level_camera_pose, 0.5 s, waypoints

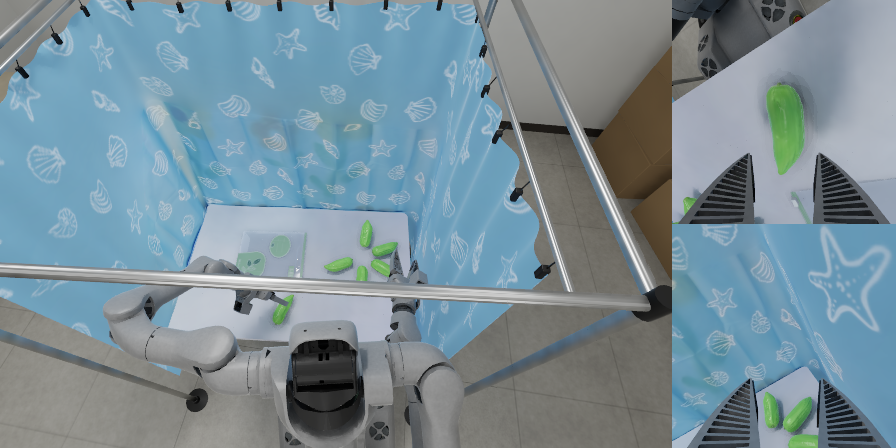R 218 1073 555, 16 37 92, 85 42 -32, 71. L -260 1331 504, 39 92 9, -83 31 47, 69. Camera 1417, -2 84 55, 100 2 0
R555768389516537592585542468071 L435833376539592509417531547069

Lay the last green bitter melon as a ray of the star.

R555768389516537592585542468072 L433833376540591509418531548070
